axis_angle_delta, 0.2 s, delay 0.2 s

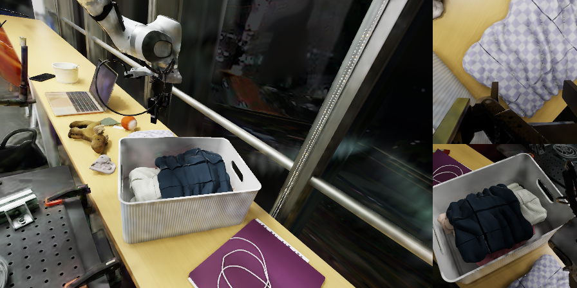R 634 300 171, -2 2 -100, 76 65 0, 72. Camera 292 -411 548, 60 63 -49, 78 -58 21

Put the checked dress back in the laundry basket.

position: 1.1 -0.1 -1.2; rotation: -0.77 -0.53 -0.35 1.6; gripper: 7.3
